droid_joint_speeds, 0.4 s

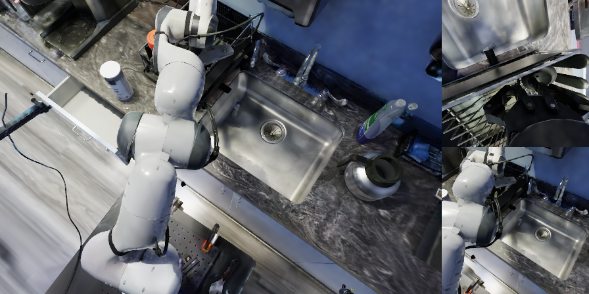R joints 9 50 17 -62 -8 99 -44, 665 258 304, -21 2 -98, -89 40 20, 37. Camera 146 -168 1240, 30 19 -93, 52 -85 0

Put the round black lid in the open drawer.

[0.00, 0.00, 0.00, 0.00, 0.00, 0.00, 0.00, 0.56]
